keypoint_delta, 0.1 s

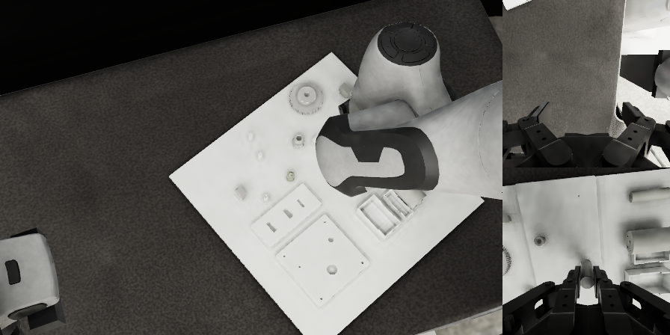R 183 963 400, 0 100 0, 57 0 -82, 15. L -253 723 87, 3 100 -2, 33 -3 -94, 85. Camera 1033, 0 93 36, 100 0 0

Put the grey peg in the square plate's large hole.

R496490491510500486493499511
